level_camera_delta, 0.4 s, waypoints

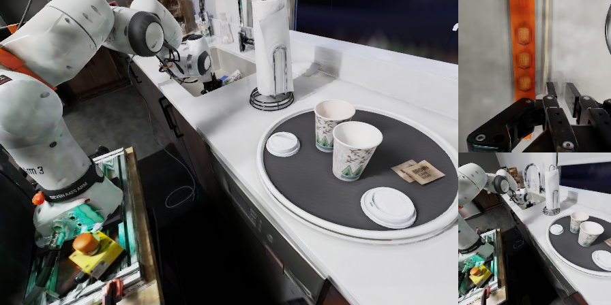R -168 588 1104, 5 98 20, 75 -17 64, 18. Camera 447, -10 67 74, 99 15 0

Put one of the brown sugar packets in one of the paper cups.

R500498499500500500501
